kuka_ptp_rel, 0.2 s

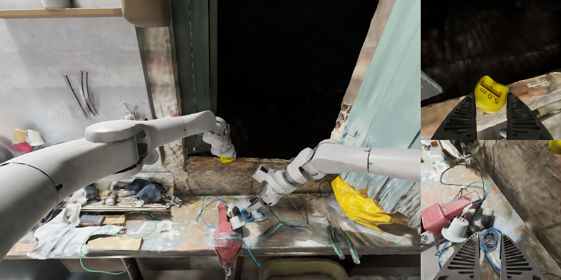R joints 25 -61 -98 -99 58 -38 23, 576 -146 82, 25 43 -87, 87 -50 0, 44. L joints -30 7 90 -50 -107 36 31, 794 -57 194, 62 -20 -75, -30 -95 0, 67. Base. Camera 58 24 699, 88 0 -48, 0 -100 -1

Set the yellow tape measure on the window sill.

R: GRIP(44.1)
L: PTP_REL {A1 0.07, A2 0.25, A3 0.04, A4 -0.29, A5 0.24, A6 -0.22, A7 -0.03}
L: GRIP(59.9)
